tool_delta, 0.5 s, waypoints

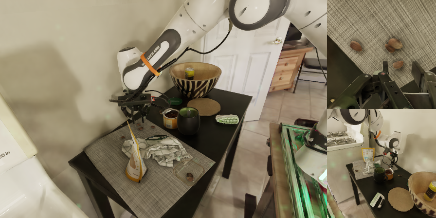R -146 512 706, 1 100 -1, -100 1 -9, 42. Camera 542, -2 54 84, 100 4 0

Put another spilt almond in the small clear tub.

R498501527500499500499
